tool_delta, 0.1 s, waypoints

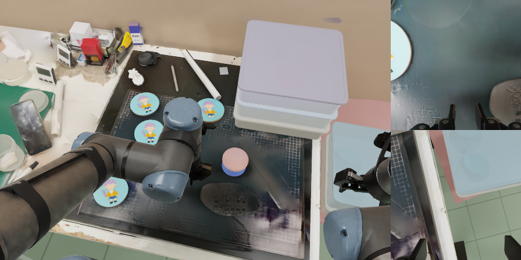R 386 711 267, 7 98 16, 91 0 -41, 88. L -25 807 350, 0 100 -1, 99 0 -12, 27. Camera 875, 0 85 53, 100 0 0

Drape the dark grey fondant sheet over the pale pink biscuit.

R500500500500500500500 L478561510499499500501
